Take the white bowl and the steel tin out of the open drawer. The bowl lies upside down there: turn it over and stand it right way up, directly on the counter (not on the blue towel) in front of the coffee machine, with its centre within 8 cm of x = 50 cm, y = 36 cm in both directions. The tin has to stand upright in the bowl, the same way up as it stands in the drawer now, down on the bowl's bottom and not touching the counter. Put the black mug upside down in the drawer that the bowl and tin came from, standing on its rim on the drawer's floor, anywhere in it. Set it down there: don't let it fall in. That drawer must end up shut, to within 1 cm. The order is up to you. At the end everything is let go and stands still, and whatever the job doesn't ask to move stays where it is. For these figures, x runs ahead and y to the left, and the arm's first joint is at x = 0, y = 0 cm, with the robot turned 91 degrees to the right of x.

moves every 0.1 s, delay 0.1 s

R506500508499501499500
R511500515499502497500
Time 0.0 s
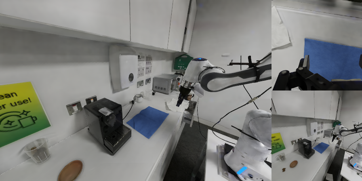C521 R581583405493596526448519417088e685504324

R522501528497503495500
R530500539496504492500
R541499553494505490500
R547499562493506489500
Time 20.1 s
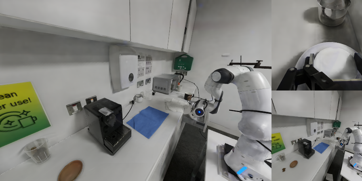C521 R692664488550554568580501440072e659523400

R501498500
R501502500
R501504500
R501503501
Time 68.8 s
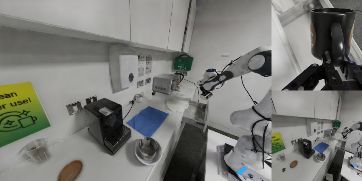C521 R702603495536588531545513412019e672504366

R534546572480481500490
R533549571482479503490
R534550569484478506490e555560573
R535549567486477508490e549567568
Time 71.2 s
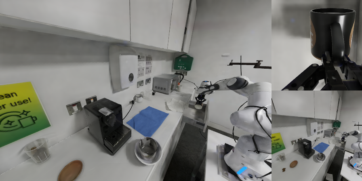C521 R724653531511598513578500437019e704551409

hold
hold
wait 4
R497501496503500497490
R495503493507500494490
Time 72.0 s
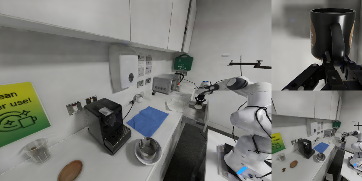C521 R724653531511598515578500438019e704551409

R492506488510501491490
R489508479511502489490
R487507473512502488490
R487506470513503488490
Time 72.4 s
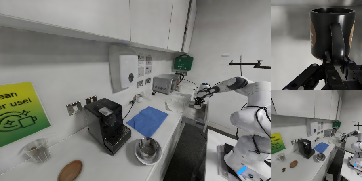C521 R723657533520594528580501440019e702548409

R487505469513503489490
R488505469512503490490
R489505471511504491490
R489505474510504493490
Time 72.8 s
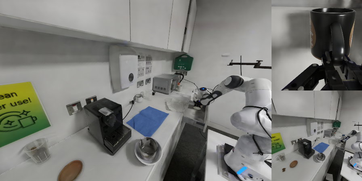C521 R720661528531586541580499441019e695543409

R489507474507504495490
R488510474505504498490
R487513473502504500490
R487517472501504501490
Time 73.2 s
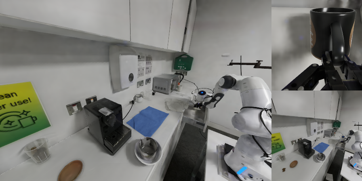C521 R717663525537580548580499440019e688541411

R486522471499503502490
R485526470498503503490
R485531470498503504490
R485534470498503504490e489505506
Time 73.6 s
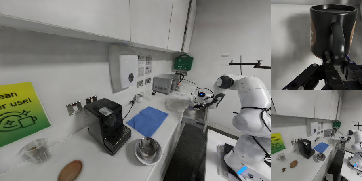C521 R715665522538579549580499440019e684541412

R486537472497503504490e490508507
R486538474497503504490
R488537477497503504490
R490536478498503504490
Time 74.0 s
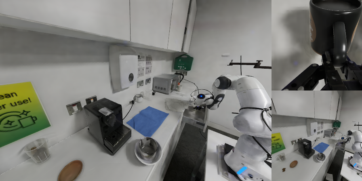C521 R713670519538579548580499440019e682541413

R492533481498503503490
R494530484498503503490
R496525487498503503490
R497521489498503503490
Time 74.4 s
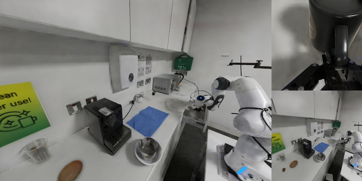C521 R711674517537580548580499440019e681543414

R498518490499503503490
R498516491499503503490
R499516491499503503490
R499516491499503502490
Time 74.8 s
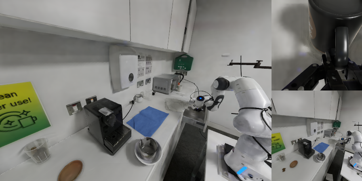C521 R711675516537580547579499439019e681544414

R499515491499502502490
R499512493
R500506496
hold
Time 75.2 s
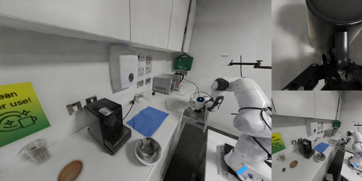C521 R711679514537581546578500438019e681545415

R500498501
R500496502
R500496502
R500496502500500500521
